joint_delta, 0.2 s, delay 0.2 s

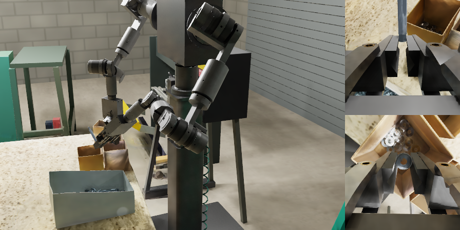R joints 133 -98 -123 -81 24 113 24, 371 -81 139, 0 0 -100, 58 -81 0, 16. L joints 55 66 -6 -112 7 59 -52, 473 80 202, 47 -55 -69, -86 -48 -19, 8. Torso joints 212. Base. Camera 758 1610 889, -35 -87 -34, -93 37 0

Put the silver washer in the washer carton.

R478499475575492408478497 L500500500500500500500492 B500500500
